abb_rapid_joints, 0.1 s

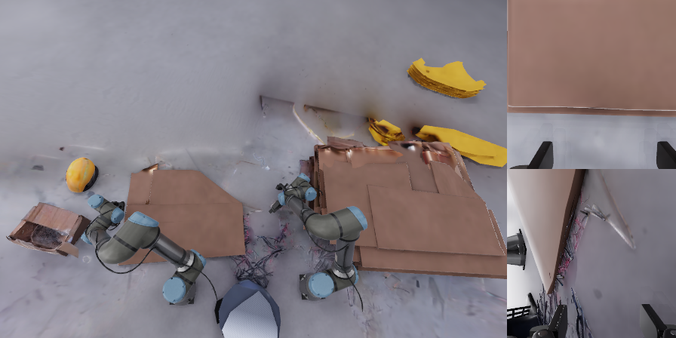R joints -73 -120 -105 -76 141 -37, 449 -165 60, -51 66 -55, 34 -43 -84, 65. L joints -33 -120 -100 -48 90 142, 447 829 22, 1 1 -100, -100 -8 -1, 88. Camera -59 23 1620, 47 -4 -88, -3 -100 3
T_ROB_R: MoveAbsJ [-73.1,-120.1,-104.8,-76.3,141.4,-37.3], vmax, fine, tool0;
T_ROB_R: g_MoveTo 65.4;
T_ROB_L: MoveAbsJ [-32.7,-119.7,-100.0,-48.2,89.9,142.3], vmax, fine, tool0;
T_ROB_L: g_MoveTo 87.6;

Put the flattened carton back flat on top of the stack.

T_ROB_R: MoveAbsJ [-73.3,-120.8,-104.7,-76.0,141.2,-37.6], vmax, fine, tool0;
T_ROB_R: g_MoveTo 65.6;
T_ROB_L: MoveAbsJ [-32.8,-120.0,-100.5,-47.4,89.8,142.3], vmax, fine, tool0;
